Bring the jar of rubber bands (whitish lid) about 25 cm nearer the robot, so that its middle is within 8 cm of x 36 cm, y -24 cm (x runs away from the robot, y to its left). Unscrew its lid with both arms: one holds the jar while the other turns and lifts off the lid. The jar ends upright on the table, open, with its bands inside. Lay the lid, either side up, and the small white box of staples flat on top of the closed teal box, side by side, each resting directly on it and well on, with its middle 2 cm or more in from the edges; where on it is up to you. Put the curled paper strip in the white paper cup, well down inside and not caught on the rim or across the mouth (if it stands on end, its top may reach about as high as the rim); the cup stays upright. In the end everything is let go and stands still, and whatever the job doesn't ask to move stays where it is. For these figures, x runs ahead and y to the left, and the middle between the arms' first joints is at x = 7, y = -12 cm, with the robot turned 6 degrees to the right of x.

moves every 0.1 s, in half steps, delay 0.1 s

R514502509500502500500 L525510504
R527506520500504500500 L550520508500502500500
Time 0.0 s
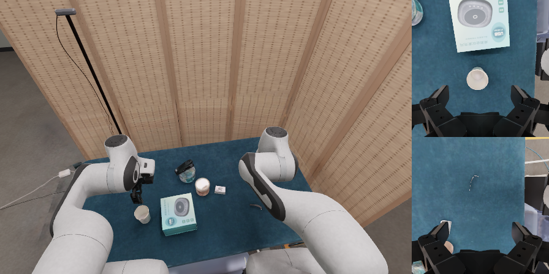C548 R556707363499600497509497400085e568619248 L431706352502600499510498401085e443620235

R542508531500506500500 L575530512
R554512537500508500500 L597542514500502500500
R559516541499506498500 L599550514499502498500
R562518544498504497500 L601554513
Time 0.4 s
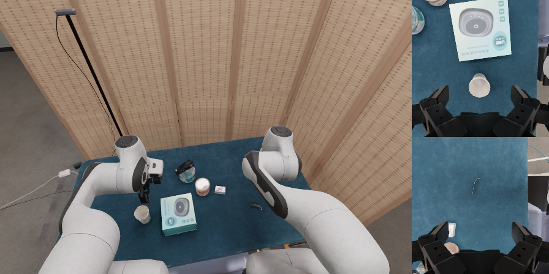C548 R561707367497600500505500400085e567619250 L442708354500600500508500400085e443620236

R564520547496504495500 L598554513496502498500
R565520549496504495500 L598554516
R555518542496502495500 L577546511
R557518541496502495500 L578546512498500497493
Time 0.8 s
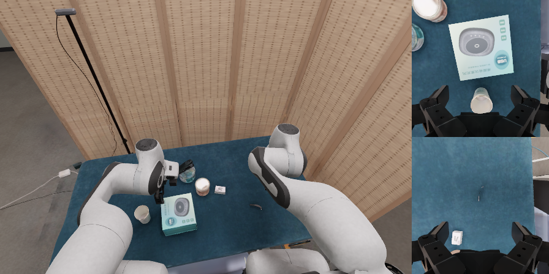C548 R568709372498600500501500400085e567616255 L455714356500600500506500400085e443618240

R559518544496502495500 L581546513498502497493
R566518546496504495500 L592546515498502497493
R555516539 L579540510
R559518541495502496500 L583542512
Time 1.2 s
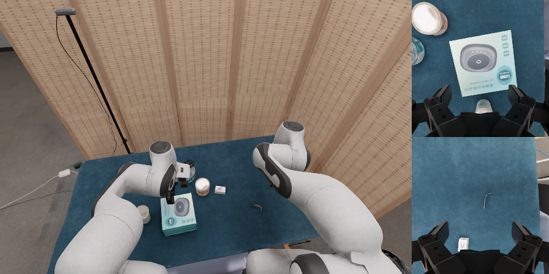C548 R574710377498600500497500400085e567614261 L465718357500600501503501400078e443616245

R561520543496502495500 L587542514495500496500
R567520545498504497500 L596544517
R557518538 L581538516
R560520538496502495500 L586540517495500496500
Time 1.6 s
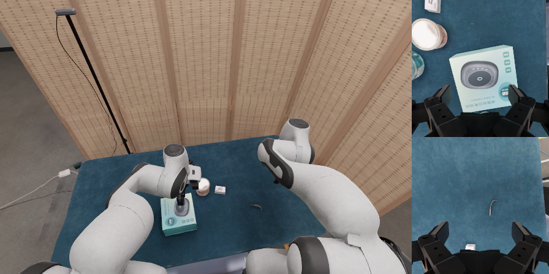C548 R581712382498600500494500400085e567613268 L476723358500600501502501400078e444614252

R562520541496502495500 L589540517496500498500
R566520546496504495500 L599544517496502498500
R557518538 L584538513
R558520539496502495500 L587540514495500496500
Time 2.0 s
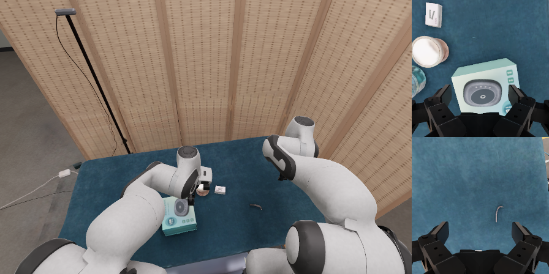C548 R588713387498600501490500400085e568612274 L487727360500600501500501400078e446613260

R562520541496502495500 L588542515495500496500
R564520545498502497500 L595546518
R557518538 L579540514
R555520534498502497500 L583544516496502501491
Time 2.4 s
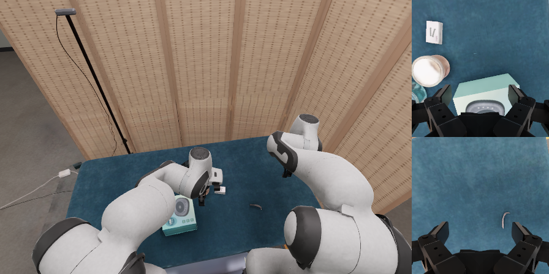C548 R594714391499600501488501401085e569612280 L498731361502600501500501400078e448612268

R550520535 L585544518497502502491
R551520537498502497500 L592548522497504502491
R544516530 L579542517
R541516529497502500500 L582544517
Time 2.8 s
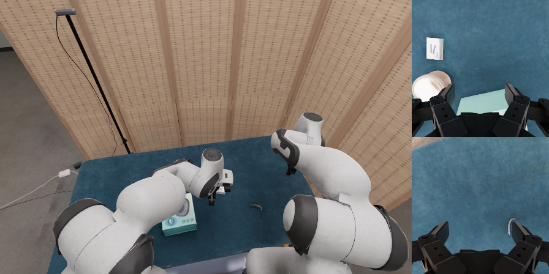C548 R600715395500600501485501401085e569612286 L509735363501600500497501400069e451613278

R540516528 L585546518497502500500
R538516529497502500500 L593548519
R532514524 L578542515
R523514518 L583544516497502500491
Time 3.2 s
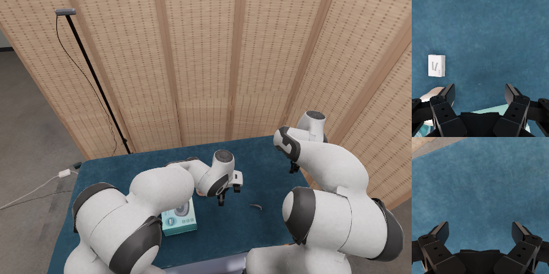C548 R604716398501600500483500401085e570612290 L520740365501600500496501400069e454615288

R515512514 L585546518498504501491
R510512510 L594548521498504501491
R507510507 L581544516
R507510507 L585546515
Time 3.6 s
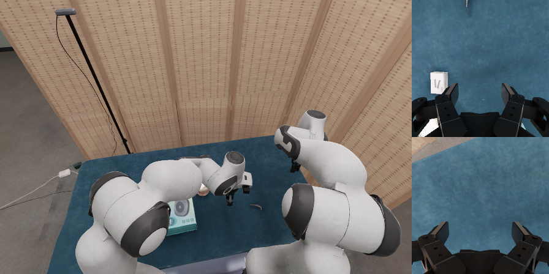C548 R605717399501600500483500401085e570612292 L531744367501600501494501400060e457618298

R507508507 L586548517
R505508506 L594550521498502501500
R501504504 L577544518
L576546519
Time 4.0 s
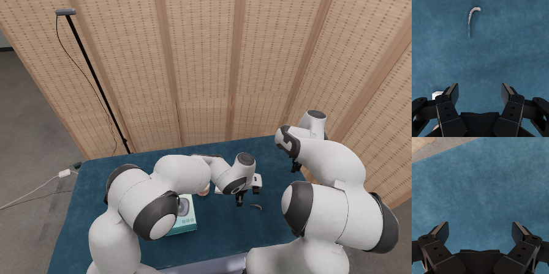C548 R607718399501600499484499401085e570613293 L543748368502600500493501400060e461623307

L568546520498502504500
L564544520
L560540518499502506500
L545534514499500506500
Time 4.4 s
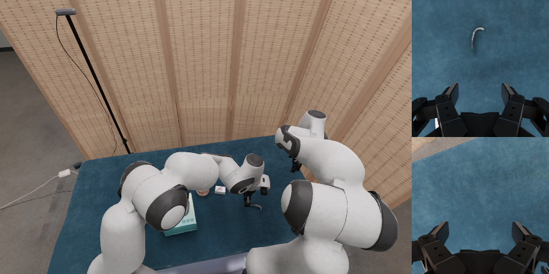C548 R606718400500600499484499401085e571613294 L552752369503600500491500400060e466628313

L537530513499500506500
L529526513499500506500
L525524514500500507500
L524522512500500507500
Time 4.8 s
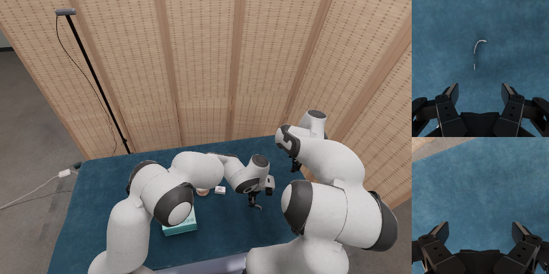C548 R606718400500600499484499401085e571613294 L557754370503600499490500400060e469631316

L523524511500498507500
L521524509
L521524509
L519524509
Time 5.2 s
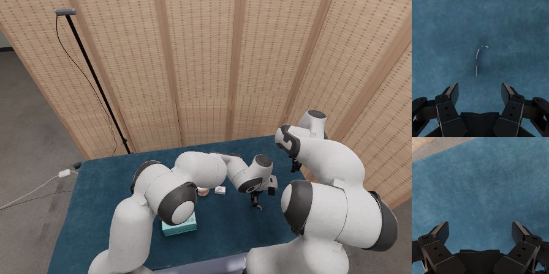C548 R606718400500600499484499401085e571613294 L561756371502600499490499400060e471634318

L513520508
L507518507
L502516506
L500514507
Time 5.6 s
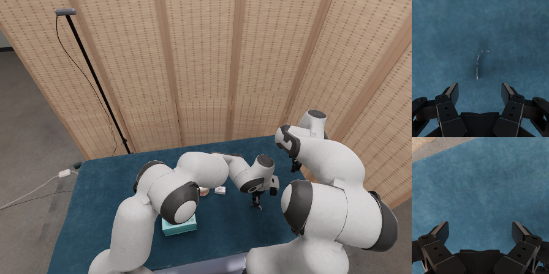C548 R606718400500600499484499401085e571613294 L562756371502600499490499400060e472635319

L499514506
L502514506
R498502497 L504510502
R498502497 L503506500
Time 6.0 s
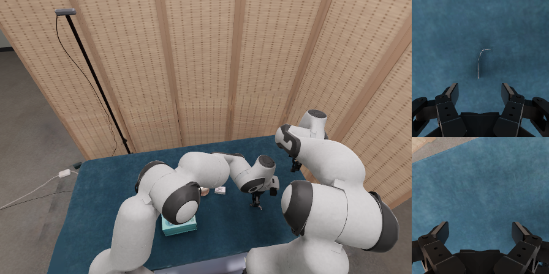C548 R606717400500600500484500401085e571613294 L562758372500600500491500400060e473636319

R498502497
hold
L498496501
L497496500
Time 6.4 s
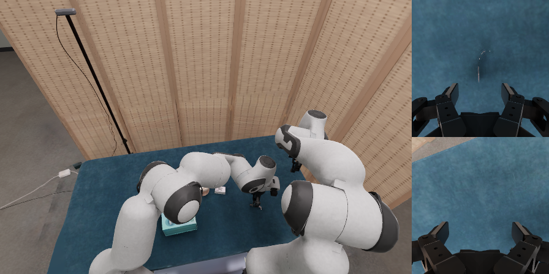C548 R606718399500600499484499401085e571613293 L562758372500600499491499400060e474637320

L497498500
L497498500
L497498500
L497498500
L497498500
L497498500
L498518501500502500493
L500540503500502500493
L501556502500500500493
L506570501
L512570499499500496480
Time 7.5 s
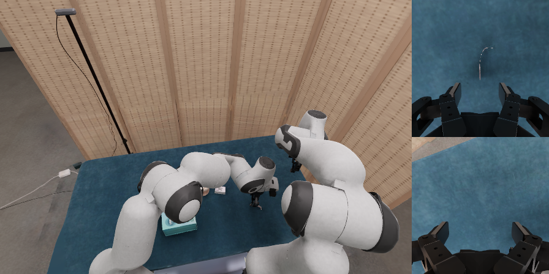C548 R606718399500600499484499401085e570613293 L560763373498600500491499400053e475638321

L514566499501500494480
L516560501501500494480
L515554504501500494495
L515538504
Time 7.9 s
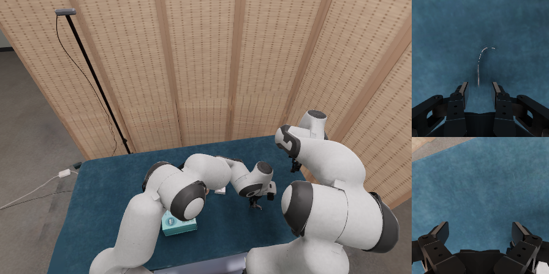C548 R606718399500600499484499401085e570613293 L560771372498600499490499400032e477642324

L516524505
L516512505
L517508507
L516506505
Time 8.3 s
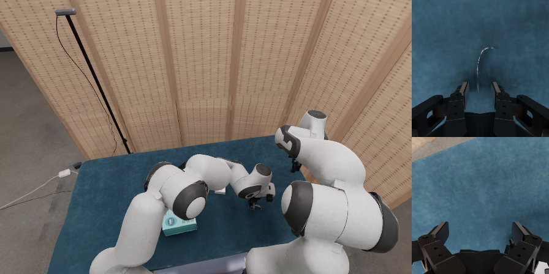C548 R606718399500600499484499401085e570613293 L560773372499600499490499400032e477643325

L514508502
L508508501502498499468
L506508501500498500468
L503504500500500500469
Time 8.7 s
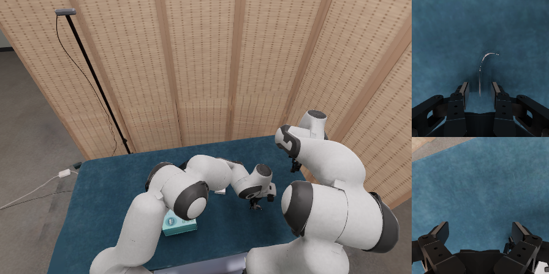C548 R606718399500600499484499401085e570613293 L562774372500600500491500400016e478644325

L501500502500500500484
hold
hold
hold
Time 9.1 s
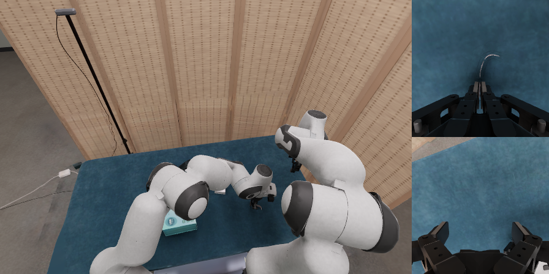C548 R606718399500600499484499401085e570613293 L562774373500600500491500400003e478644325

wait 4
L497474500
L497452500
L490416497
L484386492
L472364486
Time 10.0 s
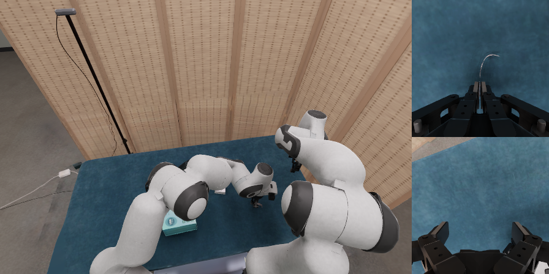C548 R606718399500600499484499401085e570613293 L563769374500600502491502400003e477642323

L460356479
L458394476493502500497
L460438472493502500497
L466476470493502500500
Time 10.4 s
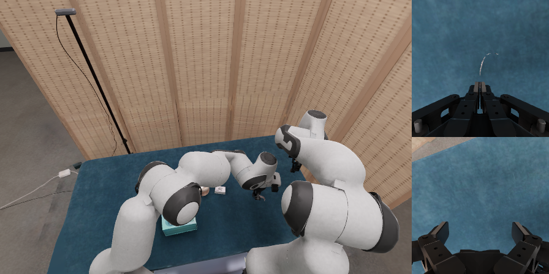C548 R606718399500600499484499401085e570613293 L562751376500600504492504400002e473635318

L474498467491502501500
L480504470490502500500
L483500473490502500499
L486494481493502500499
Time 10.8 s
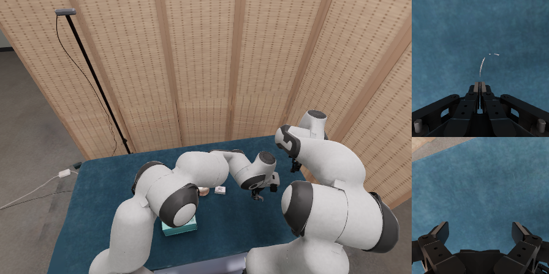C548 R606718399500600499484499401085e570613293 L560752373500600501491501400002e472633316

L487490489
L491488494
L495490496
L498494497
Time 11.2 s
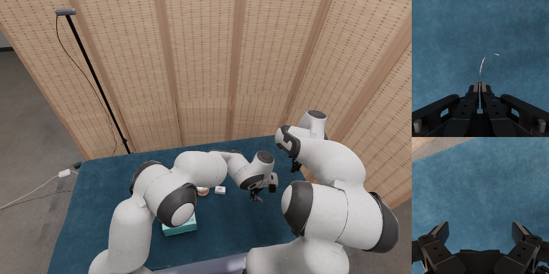C548 R606718400500600499484499401085e570613293 L559751372500600499491499400002e470632316

hold
hold
L501504502
L502504503
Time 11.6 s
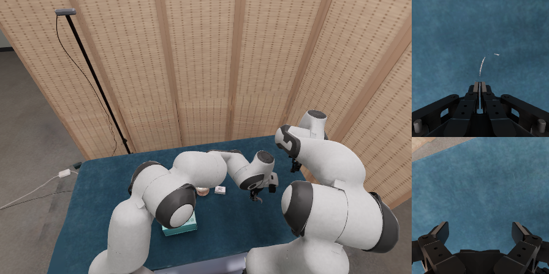C548 R606718399500600499484499401085e570613293 L558750372500600499491499400002e470631315

L502504503
L502504503
L502504503
L502504503
L502504503
L480494500500492500498
L456482497500484500498
L428470493502476499498
L407458488503470500498
L403452486506468501498
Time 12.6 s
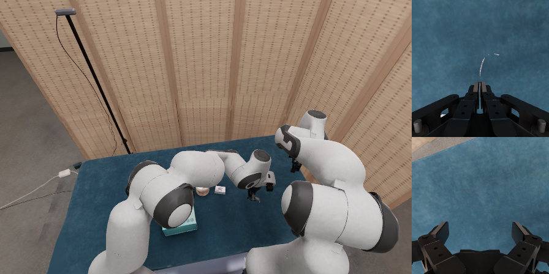C548 R606718399500600499484499401085e570613293 L552749371500600497498497400002e467628313

R493504500 L400450481507468500498
R483508500 L400452478507468500498
R474512499 L398456478507466500498
R476512498 L421466483507474500498
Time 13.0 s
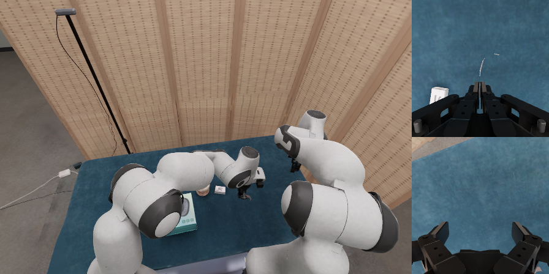C548 R605718400500600499484499401085e570613293 L539743369500600496513496401002e461622304

R470514497 L421470486507472500498
R465514496 L418472485507470500498
R459516495 L409472484507466500498
R466512495 L425478488509474499498
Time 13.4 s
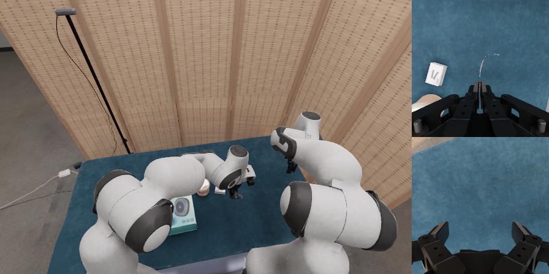C548 R600720400500600499484499401085e570613293 L527739368499600496526496403002e456617296

R460514492 L419476487507474503498
R453516492 L415476485505472506498
R447518492 L411476483503470508498
R436522490503498500500 L402478480499466516498
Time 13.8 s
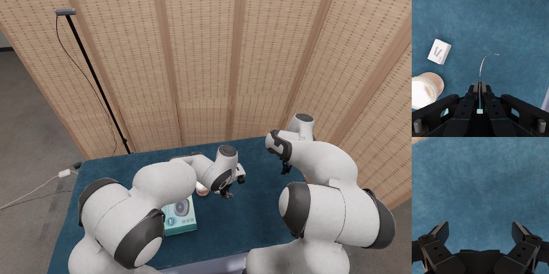C548 R594723400500600499484499401085e569613294 L516737366498600497537498407002e453615289

R427524488 L396478479495466521498
R436518487 L412480480494470522498
R433518487 L411482483492472523498
R433518487 L405486485492470526498
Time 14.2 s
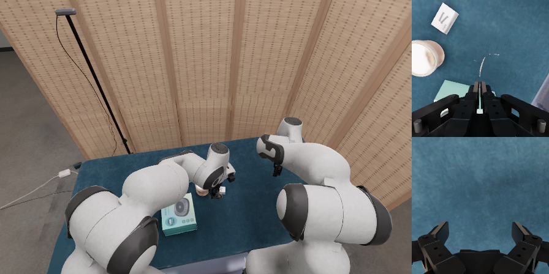C548 R585728399501600499485499401085e568613294 L503735363490599490551496414002e451613284

R441514486 L411488490493474525498
R436516487 L405490492493474527498
R432518488 L401490493491472529498
R437516489 L410490496492476526498
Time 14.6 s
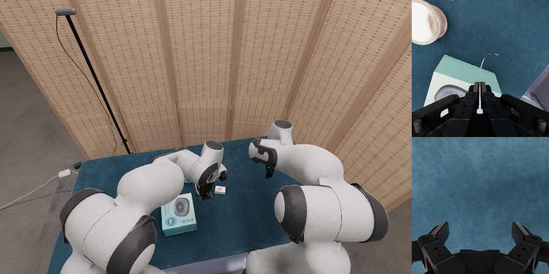C548 R576731399501600499486500401085e566613294 L491735360482596480562495422002e450613284

R435520488 L407492498490474527498
R430522489 L403492499489474525498
R439522490 L412494502489476525498
R434524491 L411498503486474525498
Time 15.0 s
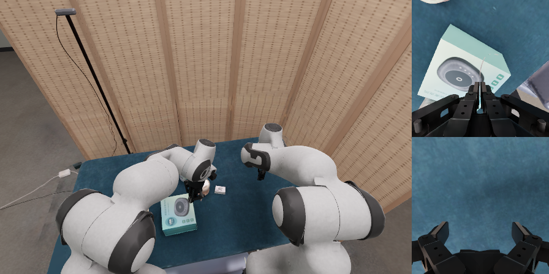C548 R566734397502600500486500401085e565613294 L478734357476592469572495431002e448613285

R431528493500500503500 L408500503484474526498
R438528496 L418504505485476523498
R434532498 L411508507483474525498
R432534498 L409510507480474524498
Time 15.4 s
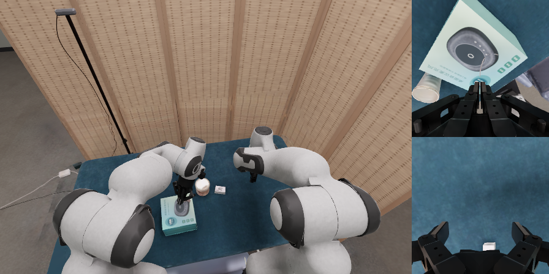C548 R557737396502600500487501401085e564613295 L466734355473587458580496441002e447613287

R438532500 L415508509482476523498
R433534499 L413510509479474522498
R430536499 L407508508479474522498
R437532499 L415508509481476521498
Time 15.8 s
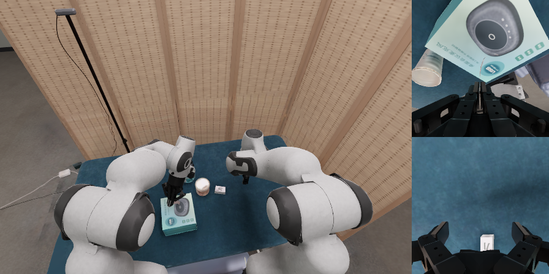C548 R548741396502600501487501401085e562613298 L454735352474579445588496452002e445615293

R434534498 L410508509478476521498
R432534498 L404508508475474520498
R438532500498500504500 L413508509477478519498
R434532501 L408510510477476519498
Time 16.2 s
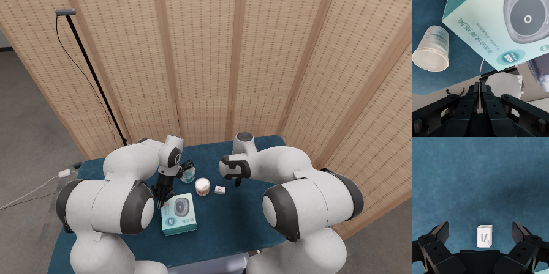C548 R538745395501600501487501401085e560614301 L442735350478571433593495464002e442617300

R432532502 L404510508474476519498
R439528505 L411508507476478518498
R443526507 L414508508476480518498
R450524509 L421508510479482515498
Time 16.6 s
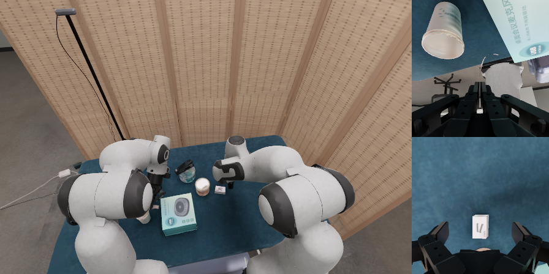C548 R530749393501600500488500401085e558615304 L430736349485561422597495477002e439620308

R457520512 L429506512482486516498
R462518513 L438506513483488515498
R472514513 L451504514488494514498
R475512513 L458502513489496513498
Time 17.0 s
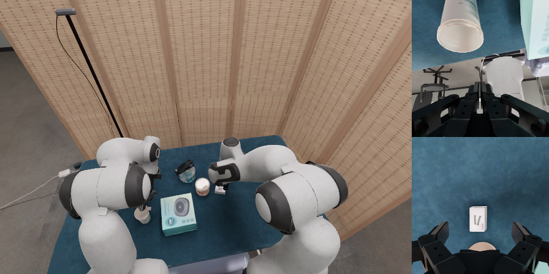C548 R525751393500600500488500401085e557616306 L423737348491554416599495486002e436623313

R477512512 L461502514489496513498
R478510511 L461500511491498511498
R478510511 L459502512492496513498
R478512511 L458504511492498513498
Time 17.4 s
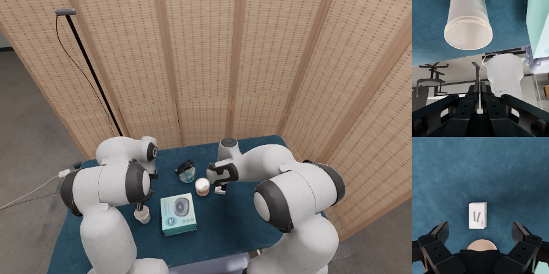C548 R523752393500600500487500401085e556616308 L420737348493551414599495489002e434625316

R478512511 L458502511491498511498
R479510512 L461502511491498511498
R484510512 L468502513494500512498
R488508511 L473502514495502511498
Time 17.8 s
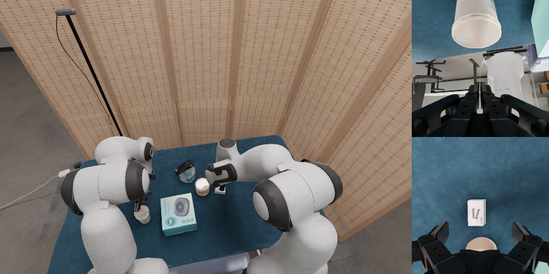C548 R521753393500600500487500401085e555617308 L418737347495548413600495492002e433626317

R491506511 L478502514497502510498
R492506513 L479500512497504510498
R492504513 L478500511497504510498
R493504510 L483502510497502510498
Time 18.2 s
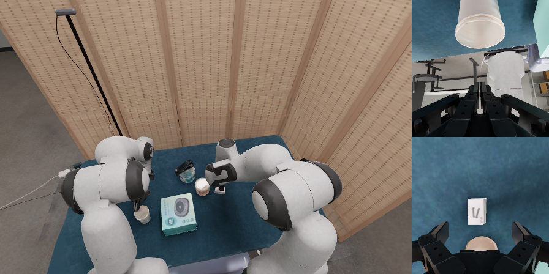C548 R520753393500600500487500401085e555617309 L416737348494548412600497491002e433627319

R496504508 L489504508497502507498
R500504503 L494504505
hold
R503498498
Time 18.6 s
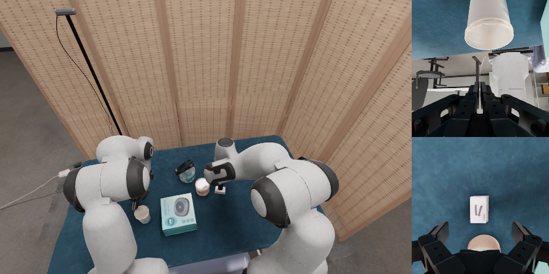C548 R519754395499600500487500401085e555617311 L414738349492546412600500491002e433628320

R503496498 L502496499
R503496498 L502496499
R503496498 L502496499
R503496498 L502496499
R503496498 L502496499
R503496498 L502496499
R503496498 L502496499
R503496498 L502496499
R501518502502498499489 L503512498
R498538504502498499489 L503528498
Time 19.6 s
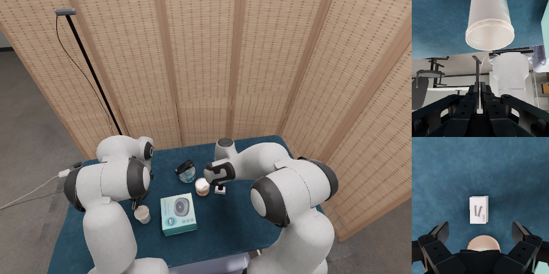C548 R520754394500600499487499401085e554618312 L414738349492546412600500491002e433628321

R496558505502498499480 L505544496
R496576508502500499490 L505562496
R496582508500500500491 L506568495
R496580508 L508568494
